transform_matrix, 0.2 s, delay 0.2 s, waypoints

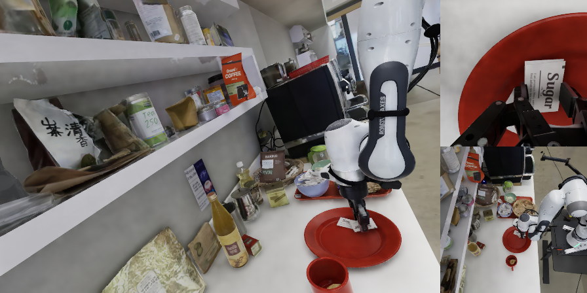R 460 -26 23, 3 -4 -100, -27 96 -4, 40. Camera 391 630 548, 57 -80 -21, -80 -48 -36
matrix: -0.962 -0.273 0.029 0.460 -0.273 0.961 -0.036 -0.026 -0.018 -0.042 -0.999 0.023; gripper: 0.040

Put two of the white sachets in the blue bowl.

matrix: -0.980 -0.196 0.032 0.491 -0.197 0.980 -0.020 -0.061 -0.027 -0.026 -0.999 0.097; gripper: 0.000
